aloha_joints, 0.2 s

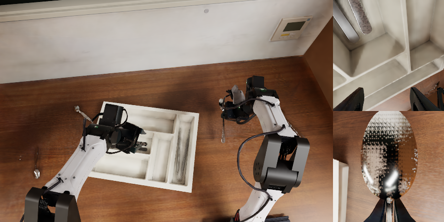R joints -14 116 90 -54 -25 -7, 426 -283 86, 23 37 -90, -6 -92 -40, 9. L joints -17 100 71 -40 27 -79, 351 65 116, 16 -52 -84, 81 -42 42, 47. Camera 59 -16 917, 45 -3 -89, -10 -99 -2
[-0.301, 1.737, 1.238, -0.703, 0.465, -1.376, 0.50, -0.244, 2.033, 1.566, -0.950, -0.430, -0.118, 0.10]

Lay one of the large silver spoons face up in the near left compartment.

[-0.269, 1.653, 1.182, -0.607, 0.646, -1.292, 0.50, -0.227, 1.907, 1.466, -0.861, -0.686, 0.057, 0.00]
